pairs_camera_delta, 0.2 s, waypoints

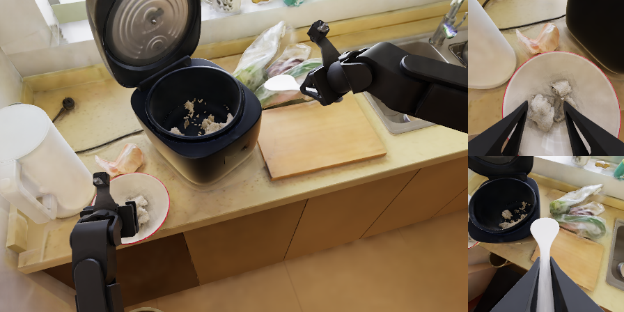R 152 -141 692, -44 2 90, 77 -51 39, 16. L -261 127 764, -9 -10 99, 99 -11 8, 57. Camera 773, 0 -56 -83

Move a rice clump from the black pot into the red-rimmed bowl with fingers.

R: rotation rx=+0.0 ry=+0.0 rz=-0.1 grip=-16 | L: position x=+0 y=-9 z=-15 rotation rx=-0.3 ry=+0.1 rz=-0.1 grip=+1
